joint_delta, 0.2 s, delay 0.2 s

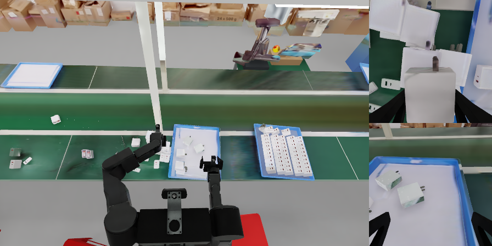R joints 4 4 -1 -106 -5 -1 31, 447 -223 116, 94 0 -33, 0 -100 -2, 99. L joints 61 -21 -73 83 59 59 -77, 540 115 147, 28 1 -96, 3 -100 -1, 55. Camera -116 -16 1338, 57 -3 -82, -2 -100 2

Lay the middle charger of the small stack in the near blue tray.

R498498502499503499502500 L508569450489522526550495
